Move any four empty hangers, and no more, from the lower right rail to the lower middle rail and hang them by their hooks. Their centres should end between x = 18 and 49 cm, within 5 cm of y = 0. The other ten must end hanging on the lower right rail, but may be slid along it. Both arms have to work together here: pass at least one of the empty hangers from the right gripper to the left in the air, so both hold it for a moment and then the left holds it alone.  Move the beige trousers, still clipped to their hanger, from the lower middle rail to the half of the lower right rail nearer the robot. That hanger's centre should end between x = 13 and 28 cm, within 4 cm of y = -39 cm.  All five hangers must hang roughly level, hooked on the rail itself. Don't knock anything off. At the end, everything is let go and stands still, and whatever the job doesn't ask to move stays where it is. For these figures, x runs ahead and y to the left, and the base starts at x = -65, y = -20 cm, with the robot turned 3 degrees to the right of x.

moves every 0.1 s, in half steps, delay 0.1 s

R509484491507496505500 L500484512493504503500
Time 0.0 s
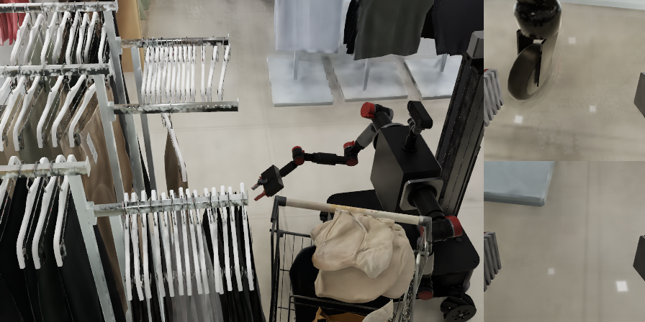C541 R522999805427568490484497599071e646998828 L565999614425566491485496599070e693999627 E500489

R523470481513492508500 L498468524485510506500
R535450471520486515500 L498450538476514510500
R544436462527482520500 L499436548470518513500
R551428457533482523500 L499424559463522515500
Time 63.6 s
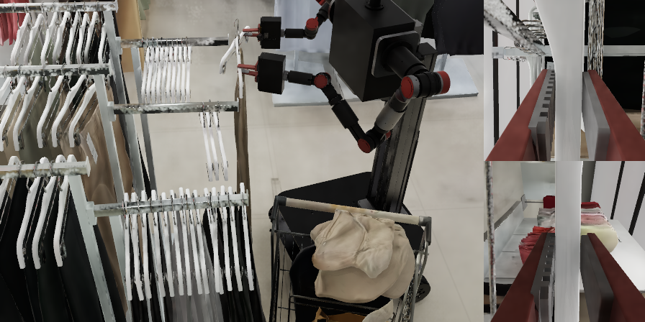C541 R508836859400500504500400499013e622798900 L503795719404500529500600500013e620842670 E500532

hold
hold
hold
hold
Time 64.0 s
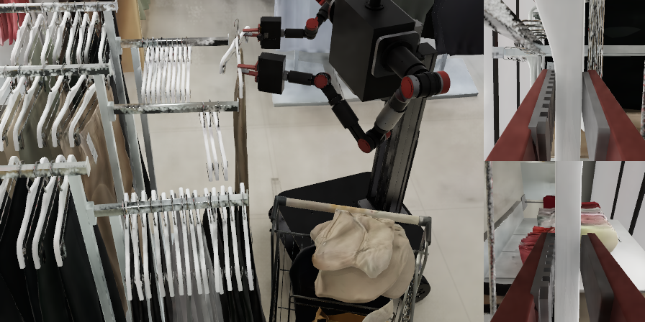C541 R508836859400500504500400499013e622798900 L503795719404500529500600500013e620842670 E500532

hold
hold
hold
hold
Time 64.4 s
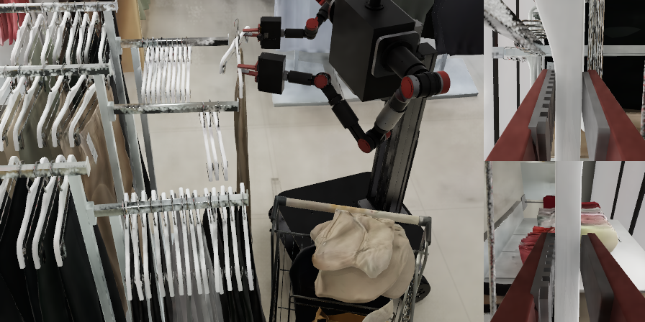C541 R508836859400500504500400499013e622798900 L503795719404500529500600500013e620842670 E500532

hold
hold
hold
hold
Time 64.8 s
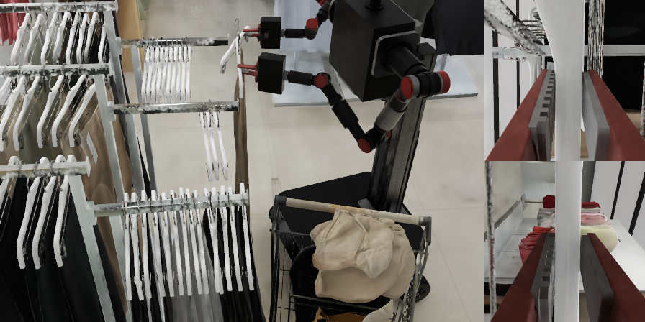C541 R508836859400500504500400499013e622798900 L503795719404500529500600500013e620842670 E500532

hold
hold
hold
hold
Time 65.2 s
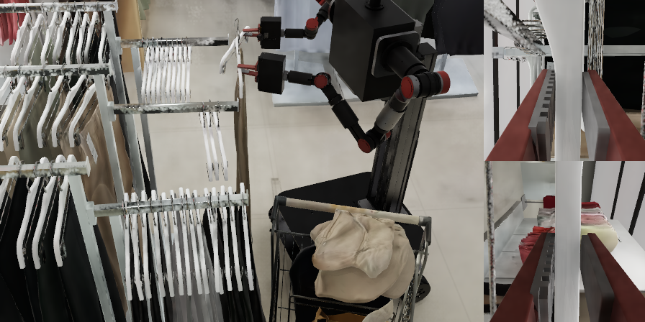C541 R508836859400500504500400499013e622798900 L503795719404500529500600500013e620842670 E500532

hold
hold
hold
L484498499
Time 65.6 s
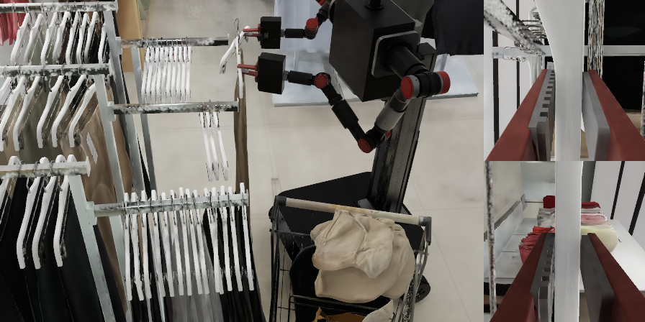C541 R508836859400500504500400499013e622798900 L503795719404500529500600500013e620842670 E500532

L465500497501502498490
L456498498
L454496499e473484510
L452498499e475482513
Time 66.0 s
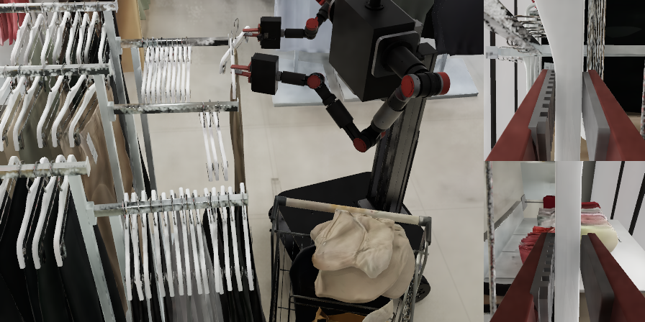C541 R508836859400500504500400499013e622798900 L496795718404501529501600500013e615840669 E500532

L450498498
L450496498
L450496498
L450498498
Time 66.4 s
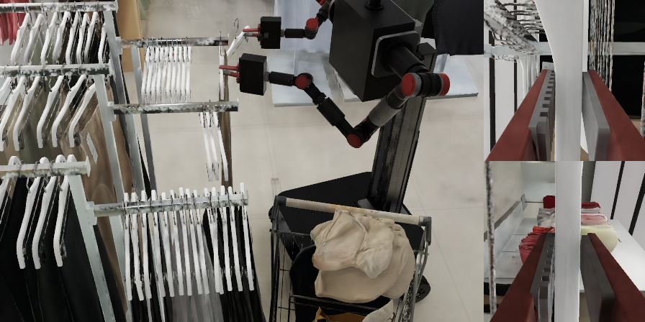C541 R508836859400500504500400499013e622798900 L485796718404501529501600500013e609836671 E500532

L450498498
L458502501
L468510502
L483520501e492496491
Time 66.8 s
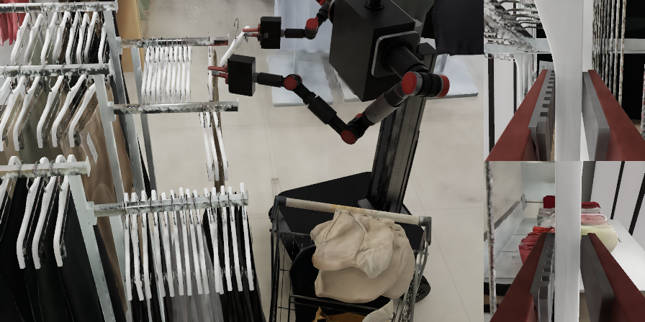C541 R508836859400500504500400499013e622798900 L476797717404501529501600500013e604832671 E500532

L494524500e501504490
L497526501
L499526502
L499516502500500500521
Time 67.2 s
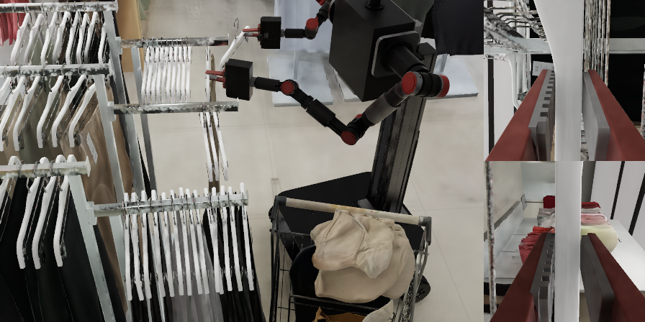C541 R508836859400500504500400499013e622798900 L474801718404501529501600500013e604833670 E500532

L500508500498500499521
L500504500498500499516
hold
hold
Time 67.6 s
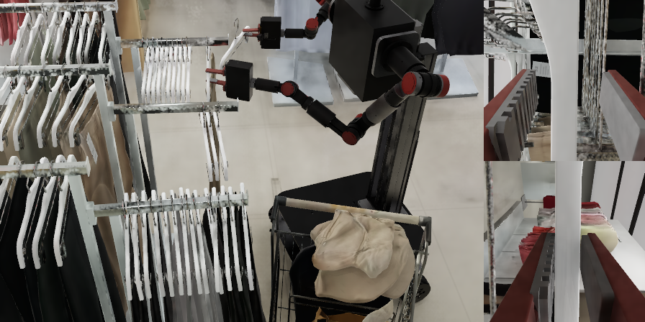C541 R508836859400500504500400499013e622798900 L474801718404500529500600502033e605833671 E500532

hold
hold
hold
L522502499
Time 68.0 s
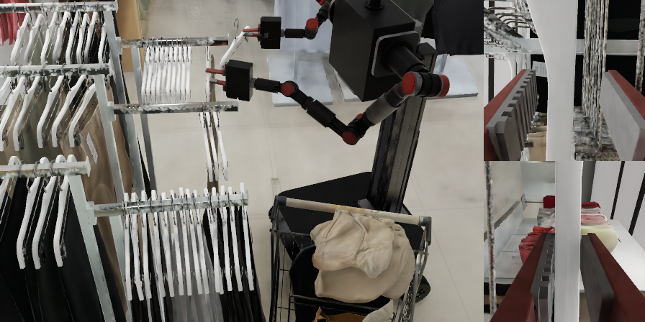C541 R508836859400500504500400499013e622798900 L474801718404500529500600502033e606834671 E500532

L542502499
R500496475500496500490 L559502494
R498492451500494500490 L568500487500502500500
R497486421497490501490 L578498480500506500500
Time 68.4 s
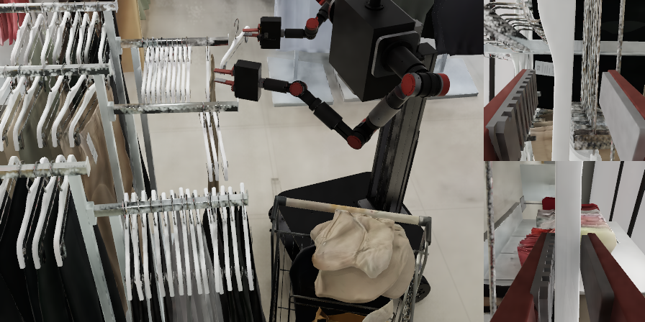C541 R508835856400500503500400498013e622800900 L484801717405500530500600502033e611838668 E500532

R496482399497488501490 L585496474498508499500
R495480384498486499490 L587498472498508499500
R495480376498486499490 L590498471498508499500
R494478373497486501490 L587496474498506499500
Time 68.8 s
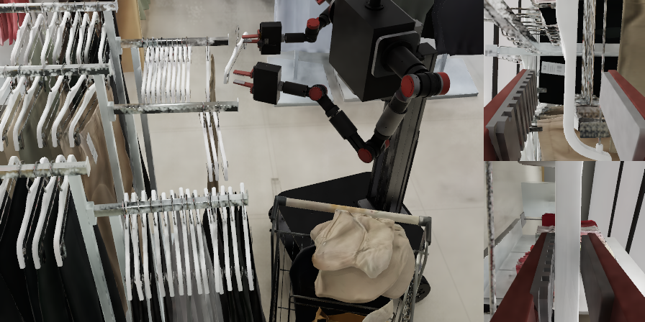C541 R507832834400500494500400498013e622812893 L502799712406499535500600501033e620844657 E500532

R493476375496486501490 L582496475498506499500
R495472376496486501490 L566498480
R495468376496484501490 L550500483498504499500e542512495
R495460378497486501490 L526500492e528508511
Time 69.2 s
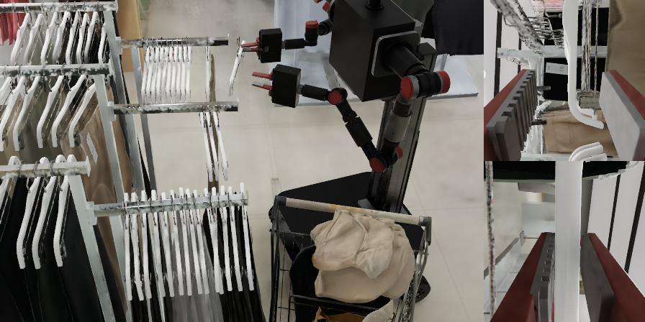C541 R506827807401500483501400498013e619829879 L518798707408500539500600500033e629848649 E500532

R496454379497488501490 L507502498
R496448380496488499490
R496444385496490499490
R496436387496490501490 Le508502522
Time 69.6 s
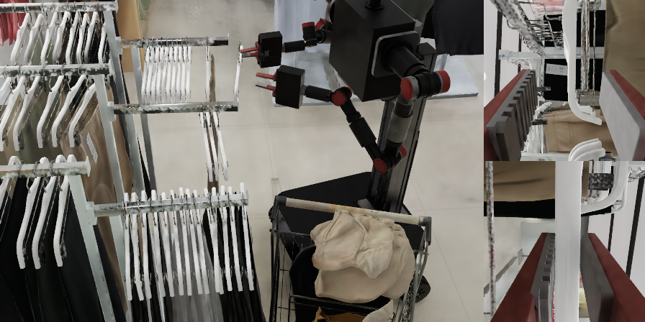C541 R505818782403500474501400498013e609843859 L520798706408500539500600500033e632849651 E500532

R498432387497490501490 Le510502527
R498434394498490499490
R498438400496490499490
R498450423497494501490e474500403
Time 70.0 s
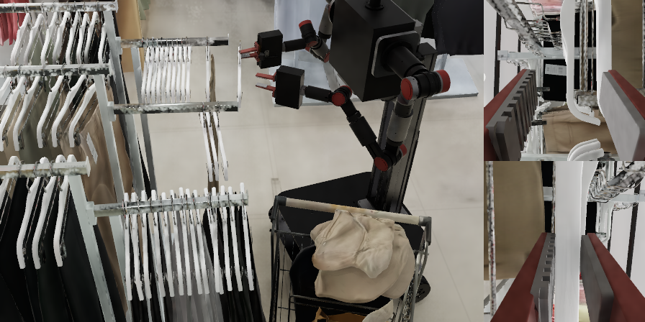C541 R504806762405500468501400498013e598850836 L520799706408500539500600500033e633849653 E500532

R501460441497496501490e485496425
R501480471 Le508500522
R501494492 Le508500520
hold
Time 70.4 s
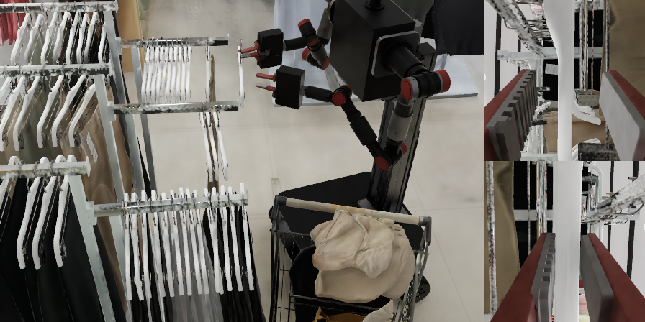C541 R504799749406500465500400501013e594850820 L520799706408500539500600499033e634849655 E500532

hold
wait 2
L477498499502502501500
L455498495
L453498495
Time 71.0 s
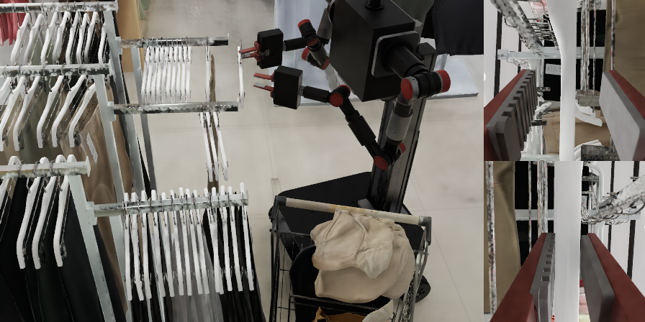C541 R504799749406500465500400501013e594850820 L517799705408500540500600500033e632848654 E500532

L457496496
L459496497
L458496499
L475498500501502498467
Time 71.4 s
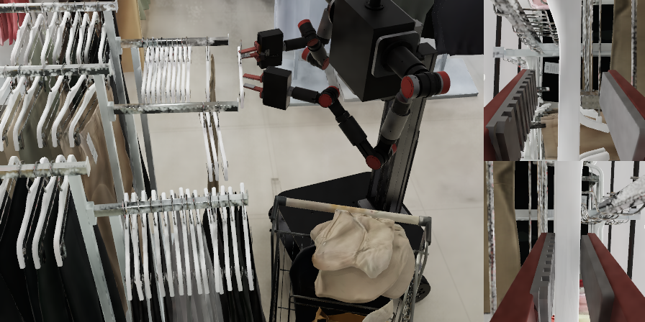C541 R504799749406500465500400501013e594850820 L507799705408500540500600500033e625846652 E500532

L494498500500502500467
L500498500500500500477e505502510
L500500500500500500488e506502515
L500500500502500501488
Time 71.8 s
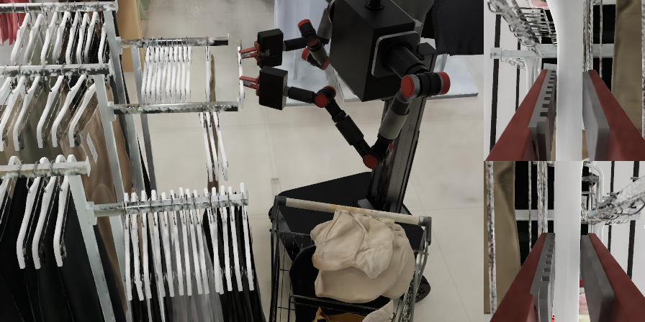C541 R504799749406500465500400501013e594850820 L505799705409500541500600500013e623845652 E500532

L500500500500500500488
hold
hold
hold
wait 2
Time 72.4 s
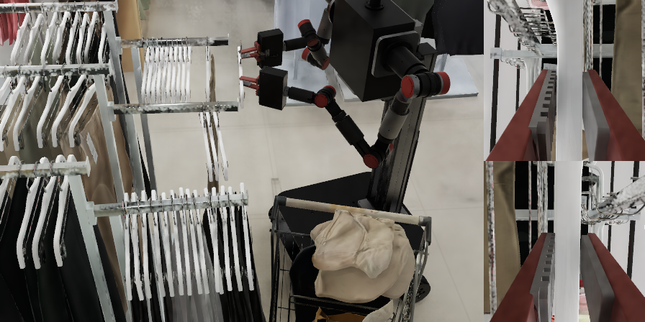C541 R504799749406500465500400500013e594850820 L505799705409500541500600500013e623845653 E500532

hold
R500500500500500500521
R500498500500500500521
R500498500502500501515
hold
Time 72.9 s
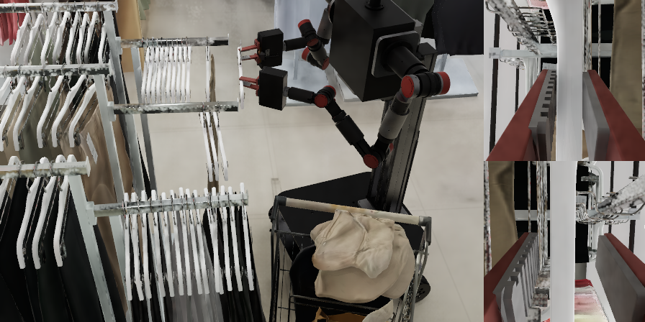C541 R504799749406499465500400501031e594850821 L505799705409501541501600499013e623845653 E500532

hold
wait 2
R523500501
R546500503
R542508512501500498512
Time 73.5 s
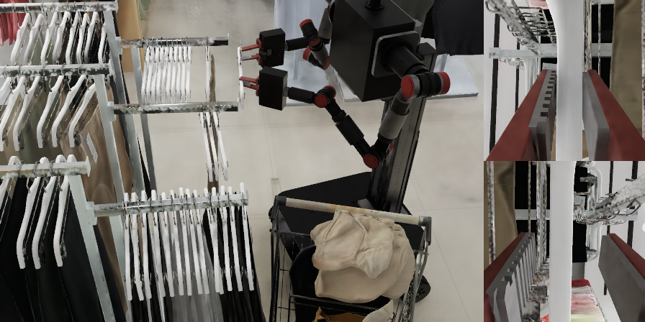C541 R507799749406499465501400500033e596850822 L505799705409501541501600499013e623845653 E500532

R531514521500500500512
R523516525500500500519 L503498473
R519518525500500500514 L505496449500498500490
R516518527500500500518 L507496418500496500490e513498437
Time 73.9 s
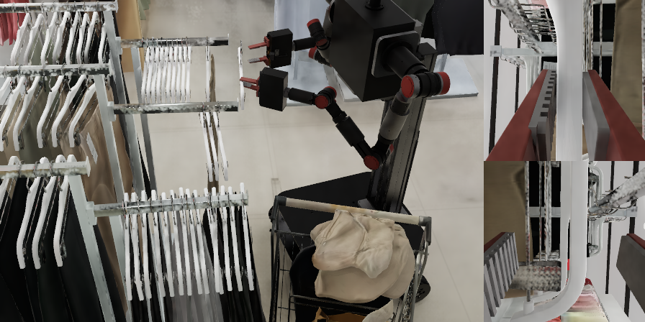C541 R514801753406500465500400501056e603850827 L506799701409500541500600500013e624845649 E500532

R515516524502500501511 L509496398500496500490
R508508513500500500505 L510494381500494500490
R501502503 L513494374
Re514498496 L512494371500496500490e538464369
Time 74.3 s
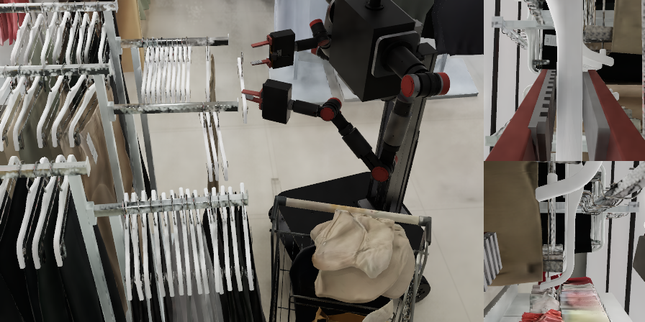C541 R516804757406500465500400501070e606850834 L508798679407500537501600501013e628843632 E500532

Re516496497 L512494371498494499490
L512494371
L512494371500496500490
L512494371500494500490
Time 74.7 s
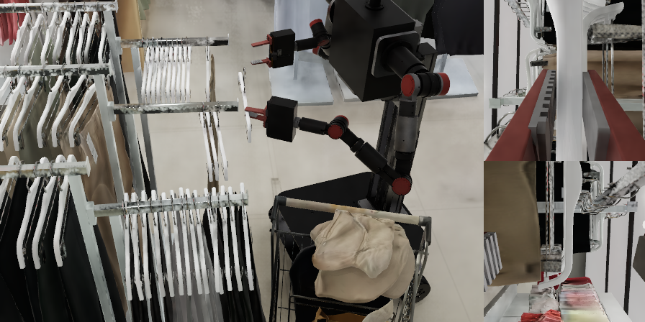C541 R516803757406499465501400501070e607850834 L510796651406500535500600501013e638833606 E500532

L512496371500494500490
L512496377e560398408
L511496386498496499490e553392418
L507496410
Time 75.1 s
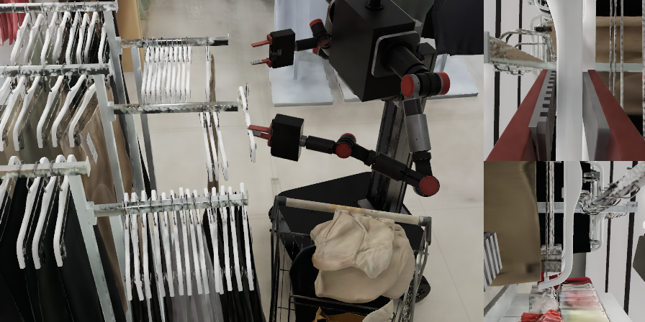C541 R516804757406499465501400501070e608849834 L513794625405499531500600501013e650816587 E500532

Re514496496 L505498434498496499490
Re514496496 L504498468
L501500492
L501500498
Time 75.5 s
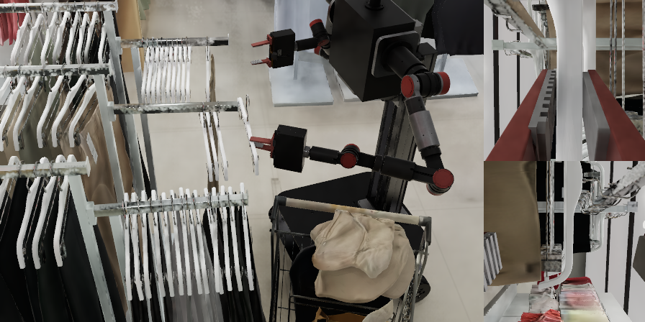C541 R516804757406499465501400501070e609849834 L513795613404500529500600500013e655805580 E500532

hold
hold
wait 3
L484500503
L467500504499502497490
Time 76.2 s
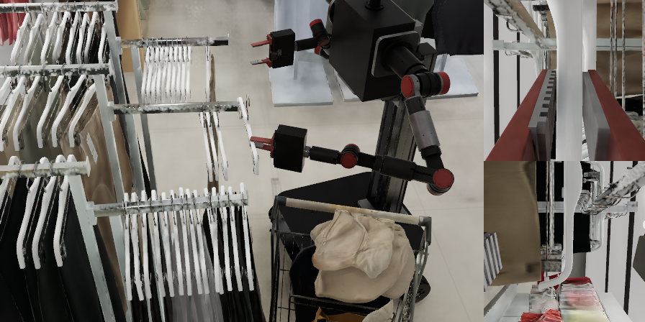C541 R516804757406499465501400501070e609849833 L513794613404500529500600500013e654804580 E500532

L457498502e456486494
L452494499
L449496502
L448494499
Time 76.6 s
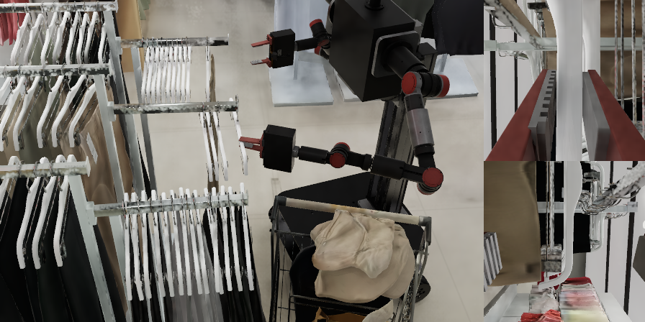C541 R516804757406499465501400501070e609849833 L504795613404502530502600500013e646803579 E500532

L458500501
L466506501
L480516502
L492520504
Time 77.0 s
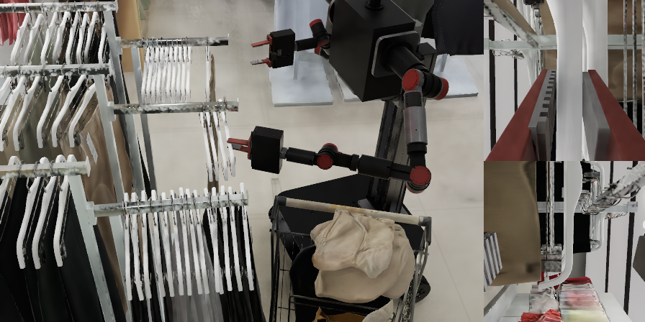C541 R516804757406499465501400501070e609849833 L496796613404501530501600500013e638802580 E500532

L497524503
L499526502
L499514502500500500521
L499506502500500500521
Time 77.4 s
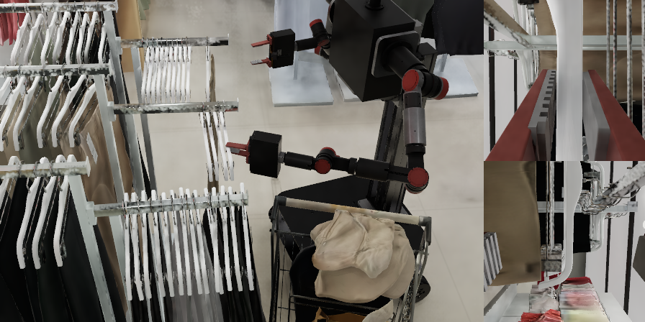C541 R516804757406499465501400501070e609849833 L495801614405501530501600500015e637804581 E500532

L500502500499500502516
hold
hold
hold
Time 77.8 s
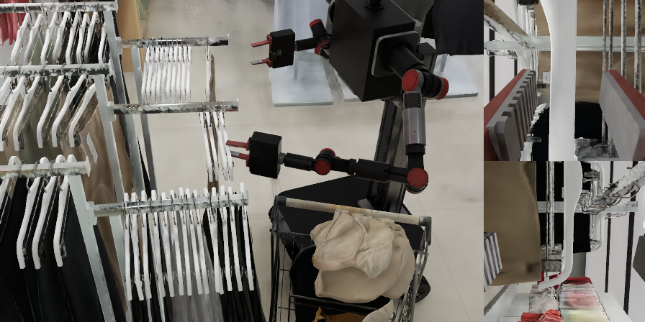C541 R516804757406499465501400501070e609849833 L495802614405500530501600501033e638805581 E500532

hold
L527500503
L552500503
L554504501500500500512
L551504500501500498512
L548504501501500498519
